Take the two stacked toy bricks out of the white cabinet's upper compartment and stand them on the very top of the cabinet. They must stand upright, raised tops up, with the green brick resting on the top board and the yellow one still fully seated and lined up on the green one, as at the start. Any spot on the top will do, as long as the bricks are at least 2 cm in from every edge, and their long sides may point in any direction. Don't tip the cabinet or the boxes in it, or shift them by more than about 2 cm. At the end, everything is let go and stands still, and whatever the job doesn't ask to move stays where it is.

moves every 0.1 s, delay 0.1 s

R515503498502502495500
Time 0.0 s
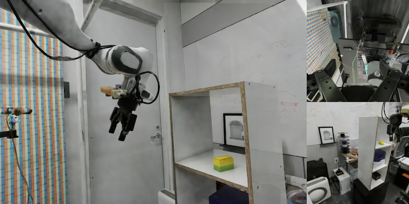C498 R463525392462592495560520422089e404433316

R530506496503504490500
R531506495503504490500
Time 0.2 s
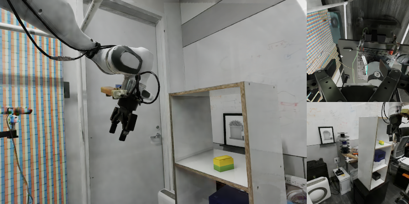C498 R464525393463593496560520422089e404433316

R537507490503505489500
R542507489503505487500
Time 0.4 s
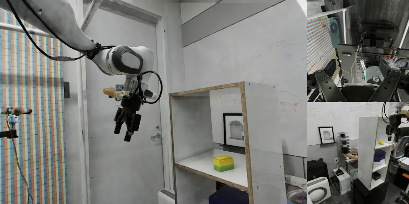C498 R469526393468595498559519421089e404433316

R548508488504506484500
R536506489503504488500
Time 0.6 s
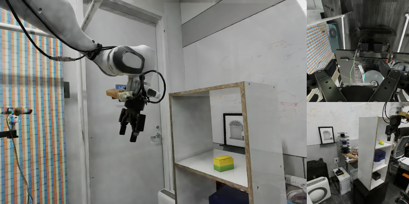C498 R475527393474596501558517420089e404433316

R536506488503504488500
R539506488503504486500
